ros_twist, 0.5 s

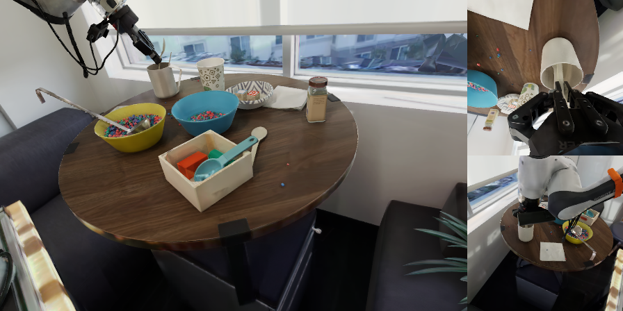R 637 229 125, 36 -28 -89, 57 82 -3, 12. Camera 227 -583 354, 51 62 -60, 71 -70 -11

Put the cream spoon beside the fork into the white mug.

twist: {linear: {x: 0.000, y: 0.001, z: -0.028}, angular: {x: 0.00, y: 0.00, z: 0.00}}
gripper: {position: 0.000}
